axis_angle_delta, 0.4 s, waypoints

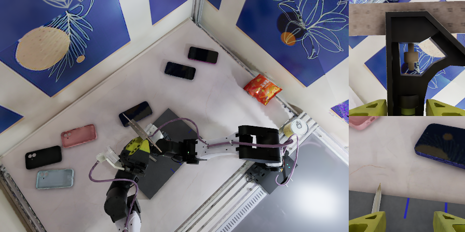R 413 23 67, 79 31 -53, 27 -95 -16, 33. L 354 43 321, 34 -89 29, -64 0 77, 28. Camera 195 58 999, 22 -20 -96, -66 -75 0

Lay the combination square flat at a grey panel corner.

right position: 0.4 -0.8 8.6; rotation: 0.82 -0.02 0.57 26.5; gripper: 3.6
left rotation: 0.49 -0.70 -0.51 0.8; gripper: 0.0
